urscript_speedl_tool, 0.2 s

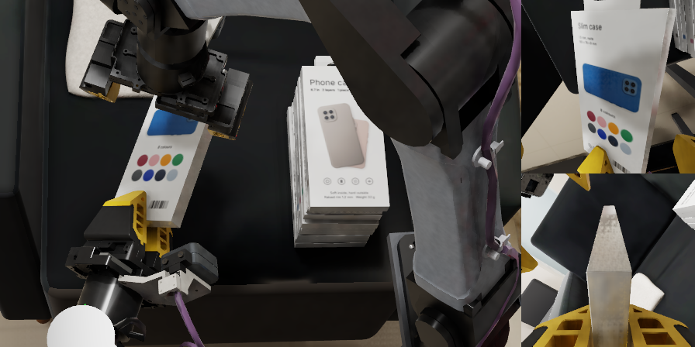R -17 1010 378, 27 1 96, 60 78 -18, 15. L 1 939 455, -2 100 1, 96 2 -29, 92. Camera 1229, 9 92 38, 100 -10 0

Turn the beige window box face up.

speedl(in_tool([0.002, 0.000, 0.006, 0.00, 0.01, -1.86]), a=5) # right
rq_move(255) # right
speedl(in_tool([0.000, 0.000, 0.000, -0.01, 0.01, 0.00]), a=5) # left
rq_move(0) # left
